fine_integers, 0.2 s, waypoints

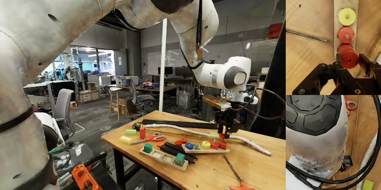R 690 -134 86, -6 7 -100, 58 82 2, 35. Camera 62 -303 398, 63 75 -21, 76 -65 -3
69039,-13428,8561,-9295,-29216,-723,3530

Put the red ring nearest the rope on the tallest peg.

69045,-13582,8474,-9301,-29224,-738,0
